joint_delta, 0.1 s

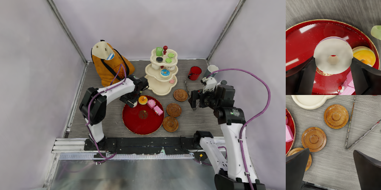R joints -5 40 49 -48 -15 -12, 217 -283 220, 77 20 -61, 25 -97 0, 82. L joints -42 108 84 -72 -21 -107, 268 105 86, 16 34 -93, 90 -44 -1, 61. Camera -116 16 854, 50 2 -87, -1 -100 -2

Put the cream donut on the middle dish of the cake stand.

R500500500500500500501 L499498503499503498490
